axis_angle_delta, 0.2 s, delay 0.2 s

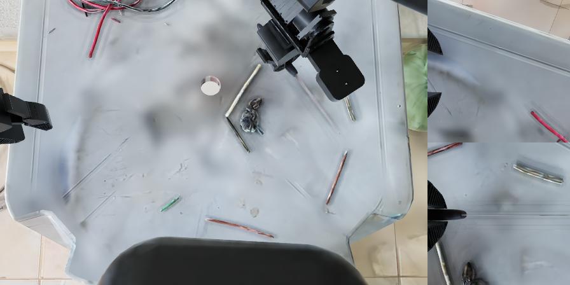R 448 -129 56, 9 -9 -99, -57 82 -12, 14. L 315 265 108, 10 -29 -95, 29 -91 31, 41. Camera 138 10 851, 20 -2 -98, -1 -100 2

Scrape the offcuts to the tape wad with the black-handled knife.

right position: 0.8 -4.6 0.0; rotation: -0.74 -0.49 0.45 2.9; gripper: 0.0
left position: 0.0 0.0 0.0; gripper: 4.3
